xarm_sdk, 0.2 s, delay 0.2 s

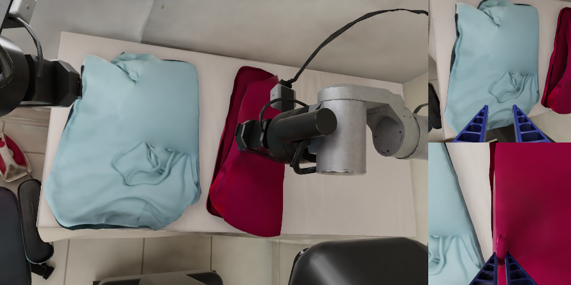R 322 -72 115, 18 12 -98, -27 -95 -17, 10. L 369 254 271, 25 -42 -87, -8 -91 41, 28. Camera 171 214 840, 21 -29 -93, -6 -96 28
right.set_servo_cartesian([321.6, -71.7, 115.0, -170.2, -8.0, -17.5])
right.set_gripper_position(80)
left.set_servo_cartesian([369.4, 254.0, 271.4, 154.8, -15.4, 1.8])
left.set_gripper_position(228)

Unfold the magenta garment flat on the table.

right.set_servo_cartesian([315.8, -133.6, 178.2, -161.8, -8.4, -10.9])
right.set_gripper_position(0)
left.set_servo_cartesian([369.3, 254.0, 271.5, 154.8, -15.4, 1.8])
left.set_gripper_position(232)
